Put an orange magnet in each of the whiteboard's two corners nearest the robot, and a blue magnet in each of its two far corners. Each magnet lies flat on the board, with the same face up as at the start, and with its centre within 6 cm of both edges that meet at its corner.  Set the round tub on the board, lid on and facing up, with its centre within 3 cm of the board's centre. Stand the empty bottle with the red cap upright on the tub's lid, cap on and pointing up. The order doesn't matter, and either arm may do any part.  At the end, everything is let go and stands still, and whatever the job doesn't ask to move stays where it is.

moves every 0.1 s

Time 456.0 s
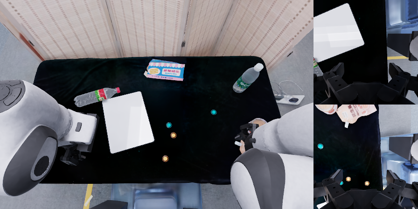C567 R560638267498600499488499401085e549553151 L438639277500600497490497400085e425553161

R502510510 L486500500500495500500
R505520521 L472500501500490500500
R507531530 L459500500500486500500
R508540535 L450500499500483501500
R509544537 L448500497500482501500
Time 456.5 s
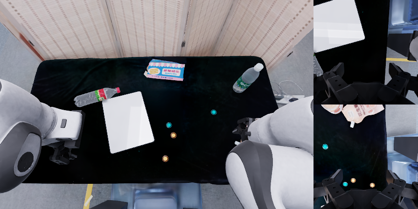C567 R561644275499600502488502401085e549550158 L428639277501600497503497400085e426553161

R510544538 L450500495500482501500
R510541539497500500471 L451500492500482501500
R511539540498500500471 L452500491500483501500
R511538540498500500472 L452499489500483502500
R512539540498499500488 L452499487500482502500
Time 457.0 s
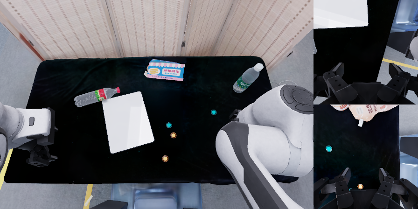C567 R563658287499600501488501401056e552546178 L410639275502600498524497403085e429553160

R512539539 L455499486500483502500
R512540540 L456499486500483501500
R513540540 L463499487500486501500
R513540540 L468499488500488501500
R513540540 L479499491500492501500
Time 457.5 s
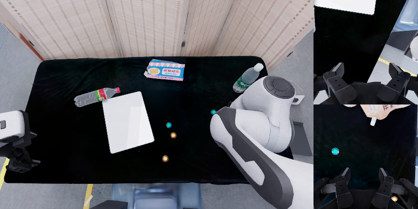C567 R565670300499600500488500401056e554547198 L396640271503600498540497409085e432553160

R512541540 L488499494499495502500
R512541540499499499500 L494499496499497502500
R512541541 L496499496499498502500
R512541540 L496499496
R513542540 L496499496
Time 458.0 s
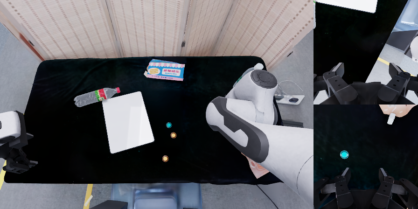C567 R567683313499600500488500401056e556552217 L395639271502600498543498410085e432554160

R513543539 L497499497
R513544539 L498499497
R512546536 L499499497
R511544533 L500499497
R509536525 L500499498
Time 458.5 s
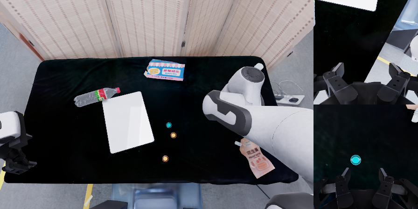C567 R569696324499600500487500401056e558561232 L394639270501600498544497410085e432554160

R508532520
R507528515
R507525513
R506523511
R506519509
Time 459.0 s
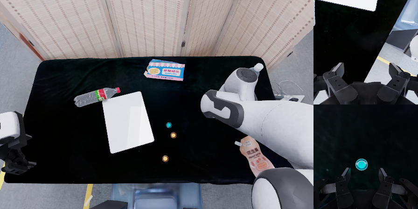C567 R570704328500600499487499401056e559566239 L394639270501600498544497410085e432554160

R505517507
R505516506
R504516505
R504517505
R504517505
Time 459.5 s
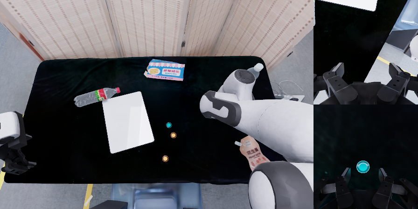C567 R570708329500600499487499401056e559568241 L394639270501600498544497410085e432554160

R504515504
R504512504
R504510504
R504508504
R504507504
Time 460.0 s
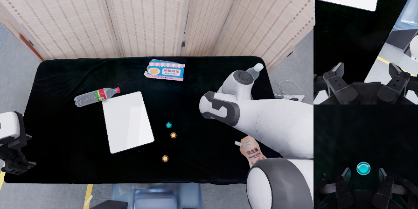C567 R571710329500600499488499401056e559570243 L394639270501600498544497410085e432554160

R504506503
R503505502
R502503501
hold
hold
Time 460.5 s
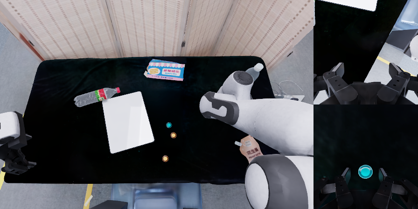C567 R572712330500600499489499401056e560571244 L394639270501600498544497410085e432554160

hold
hold
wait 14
R499499499500500500460
R499499499500500500460
R499499499500500500460
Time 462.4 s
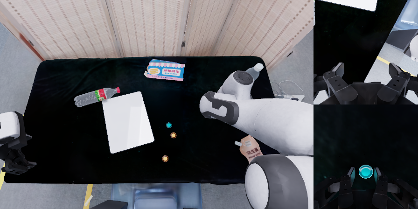C567 R572711330500600500489500401033e560571244 L394639270501600498544497410085e432554160

R499499499500500500461
R499499499500500500474
R499500498500500500473
R499500498500500500473
R499500498
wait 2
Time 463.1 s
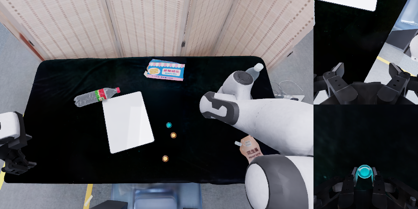C567 R572711330500600499489499401027e560571244 L394639270501600498544497410085e432554160

hold
R495486501
R490473503
R478468505
R468468506
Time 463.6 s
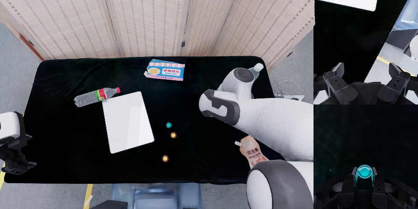C567 R569705332500600501490501401027e558569242 L394639270501600498544497410085e432554160

R458477506
R454486506
R453495507
R455500508
R457502510498502499490
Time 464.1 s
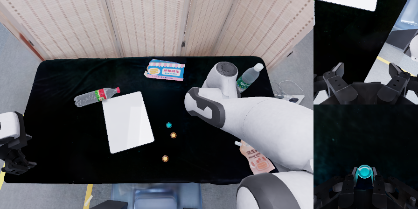C567 R551700333499600501490501401027e552566239 L394639270501600498544497410085e432554160

R458502513498502499490
R458502516
R457503518
R457505520
R457508521
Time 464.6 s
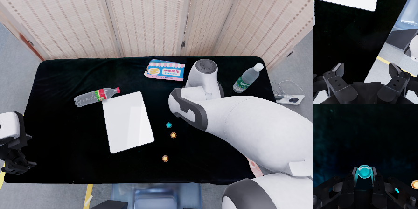C567 R534698335499600501490501401027e546566239 L394639270501600498544497410085e432554160

R457510522
R456512523
R456512523
R455512524
R455512524
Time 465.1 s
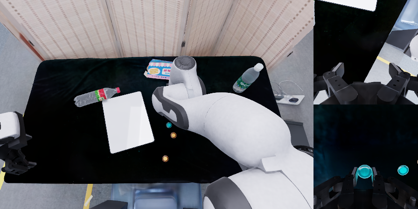C567 R516698338499600501490501401027e540569242 L394639270501600498544497410085e432554160

R455511524
R455511523
R455511523
R455512523
R454512523
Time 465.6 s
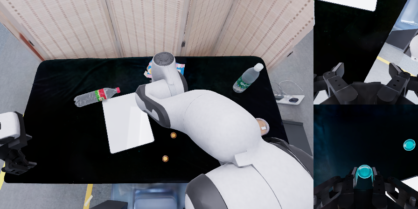C567 R499697342499600501490501400027e534574245 L394639270501600497544497410085e432554160

R454512523
R454512524
R454513524
R454513524
R454516523
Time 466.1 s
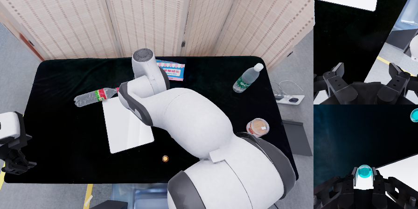C567 R482697346499600501490501400027e527581248 L394639270501600498544497410085e432554160

R457518522
R467519520
R474522518
R480523516
R484523515
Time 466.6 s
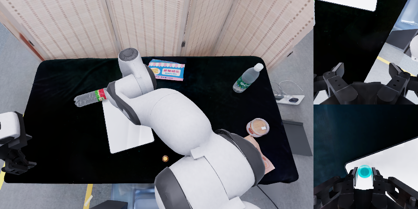C567 R470701349499600501490501400027e521590251 L394639270501600498544497410085e432554160

R486522513
R488519511
R491518510
R494518509
R496518508
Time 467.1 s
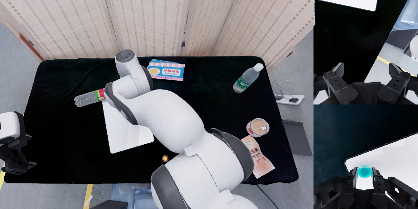C567 R467704350499600501490501400027e520594252 L394639270501600498544497410085e432554160

R497519507
R496520507
R496517507
R496515507
R497512507
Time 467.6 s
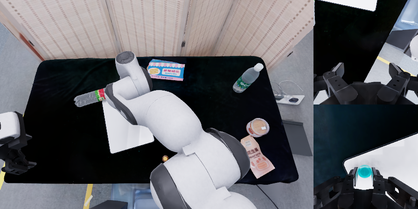C567 R467707350499600500490500400027e519597253 L394639270501600498544497410085e432554160

R497511507
R498510507
R498510507
R498509507
R497505507
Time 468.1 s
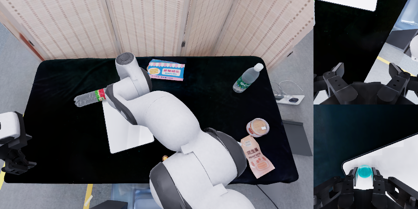C567 R467710350501600499489499401027e519599254 L394639270501600498544497410085e432554160

R497500507
R497499505
R498499503
R499499502
hold
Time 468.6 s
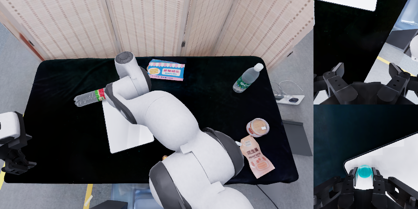C567 R466710352501600499488499401027e518601254 L394639270501600498544497410085e432554160

hold
hold
R499499501500500500530
R499499501500500500530
R500499501500500500530
R500499500500500500521
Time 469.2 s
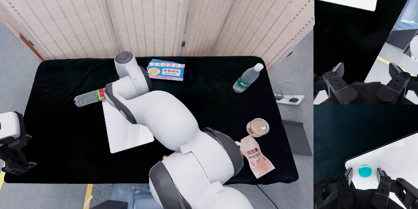C567 R466710352501600500488500401052e518601254 L394639270501600498544497410085e432554160

R501499499500500500508
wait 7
R506486495
R510474490
R521470480500504500500
R530469470500508500500
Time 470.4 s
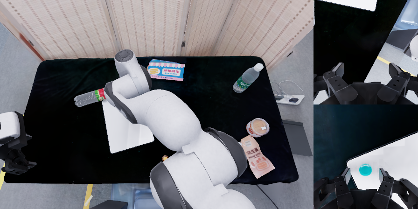C567 R467706352500600500486500401056e519597253 L394639270501600498544497410085e432554160

R539476461499510500500
R543483454499511500500
R545489451499512500500
R545493450499513500500
R544494450499513501500
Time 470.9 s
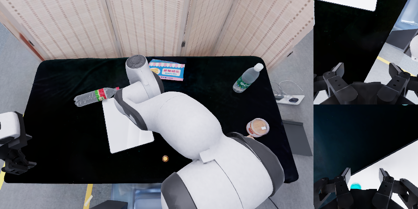C567 R481702341502600500473501404056e525581247 L394639270501600498544497410085e432554160

R543494451499514501500
R542493452499514502500
R542492453499514502500
R541492454500514502500
R540493454500514503500
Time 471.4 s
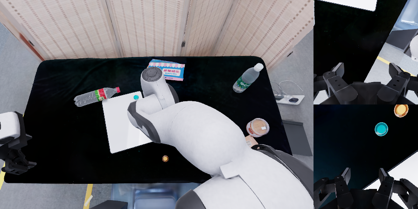C567 R495703328503600500459501409056e530571240 L394639270501600498544497410085e432554160

R539497455500514503500
R536499458500514503500
R528499466500511502500
R522503472500508502500
R516506478500505502500
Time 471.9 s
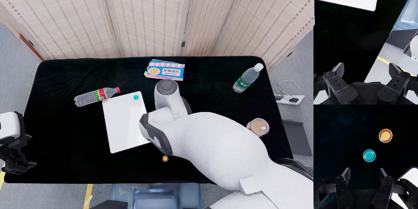C567 R506705317502600499449501414056e534565235 L394639270501600498544497410085e432554160

R514507482500504502500
R513507485500503502500
R511504489500503502500
R508504492501503503500
R506504494501503503500
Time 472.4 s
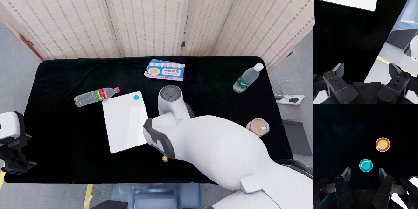C567 R509708314502600500448501415056e534565235 L394639270501600498544497410085e432554160

R505506495500502502500
R505508495
R505509496
R504509498
R504508499
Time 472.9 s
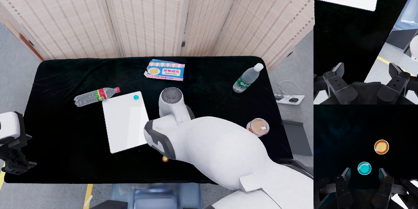C567 R510710312502600499448501415056e534565235 L394639270501600498544497410085e432554160

R504507499
R504505500
R504504500
R504504500
R503503500
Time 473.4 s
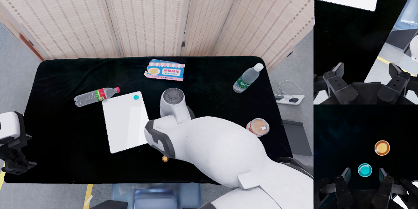C567 R511711312501600499446500416056e534565235 L394639270501600498544497410085e432554160

R502502500
R500500499
hold
hold
hold
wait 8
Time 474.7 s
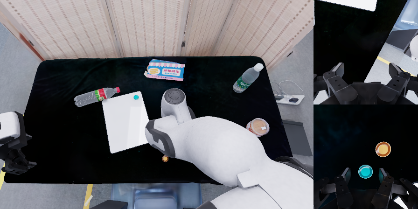C567 R511712312500600499447500415056e534566236 L394639270501600498544497410085e432554160

R499499500500500500460
R499499500500500500460
R500499500500500500460
R500499500500500500461
R501499500500500500474
